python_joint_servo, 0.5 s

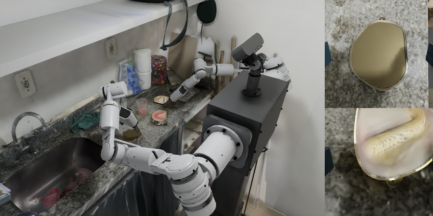R joints -32 46 28 -93 44 61 37, 597 -369 27, 64 10 -76, 17 -98 1, 94. L joints -150 -100 137 -63 -54 86 36, 540 52 115, 5 -48 -88, -100 -3 -4, 94. Camera -210 805 948, 48 -67 -56, -81 -59 0
right.servo_j([-0.567, 0.801, 0.486, -1.621, 0.768, 1.070, 0.644])
right.gripper.move(0.094)
left.servo_j([-2.612, -1.738, 2.395, -1.096, -0.939, 1.505, 0.636])
left.gripper.move(0.094)

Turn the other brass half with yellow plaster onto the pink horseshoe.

right.servo_j([-0.559, 0.807, 0.491, -1.606, 0.778, 1.078, 0.640])
left.servo_j([-2.623, -1.745, 2.391, -1.074, -0.944, 1.506, 0.640])
